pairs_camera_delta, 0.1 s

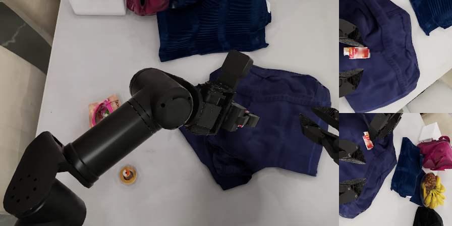R 322 2 831, -38 -50 78, 89 -43 15, 29. L 187 -2 901, 50 1 86, 76 46 -45, 44. Camera 958, 0 -32 -95

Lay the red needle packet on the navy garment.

R: position x=+0 y=+0 z=+0 rotation rx=+0.1 ry=+0.0 rz=+0.1 grip=+1 | L: position x=-16 y=+6 z=-37 rotation rx=+3.4 ry=+2.0 rz=-1.7 grip=+1
